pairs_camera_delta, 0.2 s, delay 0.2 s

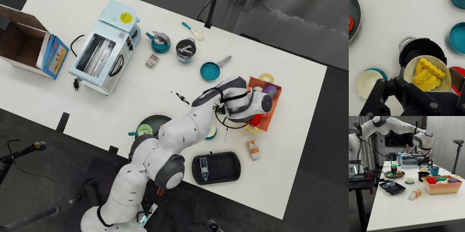R 225 -82 1286, -40 -10 91, 51 -85 13, 82. Camera 1395, 0 -17 -98

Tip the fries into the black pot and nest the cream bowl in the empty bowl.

position x=+3 y=+0 z=+0 rotation rx=-1.3 ry=+0.2 rz=-0.7 grip=-39
